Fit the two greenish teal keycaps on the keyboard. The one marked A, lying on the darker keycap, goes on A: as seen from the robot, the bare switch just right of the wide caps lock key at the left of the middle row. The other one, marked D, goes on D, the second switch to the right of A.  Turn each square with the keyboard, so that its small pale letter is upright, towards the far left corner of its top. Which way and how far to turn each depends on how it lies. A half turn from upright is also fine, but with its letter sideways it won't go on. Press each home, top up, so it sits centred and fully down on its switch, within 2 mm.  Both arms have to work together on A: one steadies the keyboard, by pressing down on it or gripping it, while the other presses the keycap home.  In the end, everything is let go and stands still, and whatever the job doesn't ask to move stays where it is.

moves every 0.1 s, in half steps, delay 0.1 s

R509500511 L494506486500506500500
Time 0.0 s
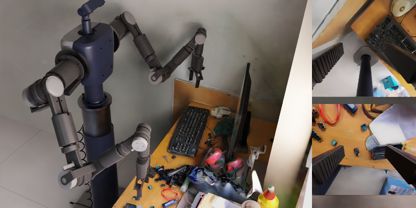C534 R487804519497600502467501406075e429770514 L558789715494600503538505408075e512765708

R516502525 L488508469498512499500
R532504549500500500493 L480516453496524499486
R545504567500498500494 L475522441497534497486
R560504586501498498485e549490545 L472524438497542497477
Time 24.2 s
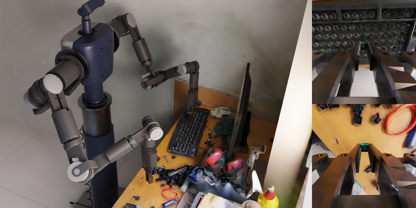C534 R494817547500600499556499417014e431762508 L554817671499600498465498406013e506776719

L540502628502494501500e497516547
L526500599502496499500e498510535
L514500560e498506520
L504502522e500502508
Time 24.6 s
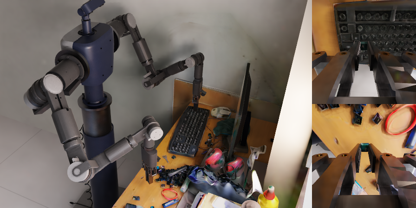C534 R494817547500600499556499417014e431762508 L562817695500600499468500405013e505780727

L501502504
hold
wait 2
R503500518
R509500534
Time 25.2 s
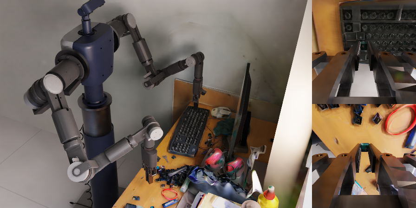C534 R494817547500600499556499417014e431762509 L562817697500600500468500405013e505780728

R517500570500510500500
R522500598500520500500
R527498629502536499500
R531498644502550499500e561522613
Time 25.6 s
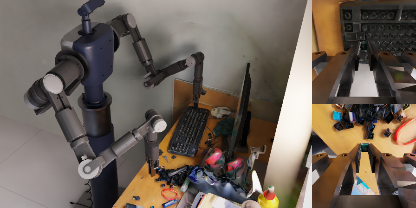C534 R498817561501600498544498410014e438765520 L562818697500600500468500405013e505780728

R532500655504558499500e557518629 Le507498510
R533498653502564501500 Le509498513
R530498654502562501500
R530498656504558499500
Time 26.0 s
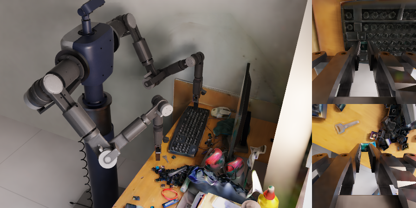C534 R505818590501600498498498400014e449769545 L562818697500600500468500405013e506780730

R526506649504542499500
R524512642502528501500
R513534593501514502500 L500504500500498500500
R505552549 L499508502
